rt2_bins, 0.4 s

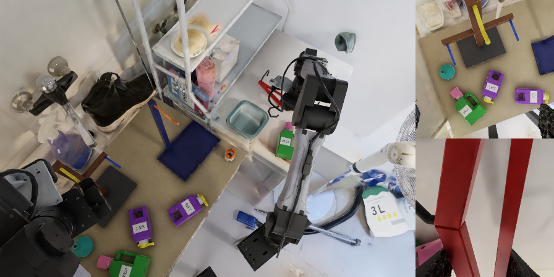R 317 -533 74, 2 -1 -100, 30 -95 2, 41. L 274 191 493, 48 1 -88, -2 -100 -2, 94. Camera 71 30 987, 32 -23 -92, -58 -81 0

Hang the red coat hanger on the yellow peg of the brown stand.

0 129 127 130 128 127 128 255 128 128 128 128 128 128 0
